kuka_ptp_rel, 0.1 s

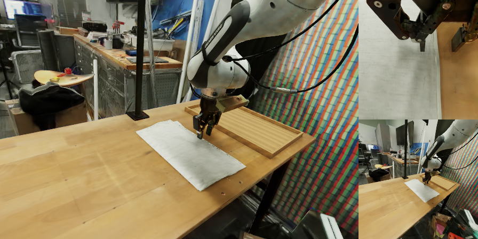R joints 2 29 -17 -112 13 140 -27, 600 -155 26, 1 0 -100, 7 -100 0, 44. Camera 144 380 419, 68 -59 -44, -61 -78 11

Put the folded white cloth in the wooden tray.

GRIP(43.6)
